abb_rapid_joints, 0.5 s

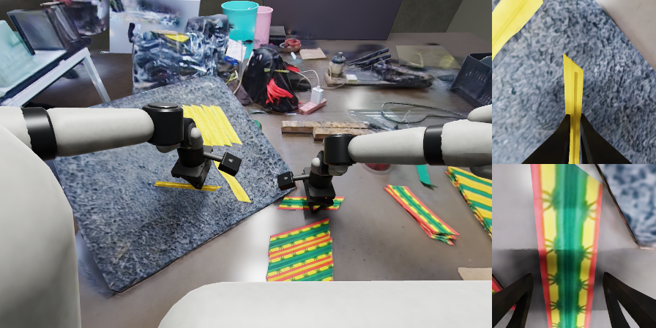R joints -60 30 -86 -81 11 40 -44, 481 -134 13, 0 1 -100, 100 0 0, 63. L joints -61 55 -74 -110 -8 33 -65, 456 178 121, -1 -1 -100, -98 21 1, 8. Torso joints 589. Base. Camera 62 59 594, 70 0 -71, 0 -100 0
T_ROB_R: MoveAbsJ [-60.4,29.9,-85.9,-81.4,10.9,39.6,-43.9], vmax, fine, tool0;
T_ROB_R: g_MoveTo 62.8;
T_ROB_L: MoveAbsJ [-60.7,55.3,-74.0,-110.3,-8.3,33.3,-64.6], vmax, fine, tool0;
T_ROB_L: g_MoveTo 8.1;
Set_torso [588.8];
Set_base [0.0,0.0,0.0];

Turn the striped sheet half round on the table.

T_ROB_R: MoveAbsJ [-64.1,32.7,-86.4,-88.7,14.7,43.9,-43.4], vmax, fine, tool0;
T_ROB_R: g_MoveTo 63.7;
T_ROB_L: g_MoveTo 1.5;
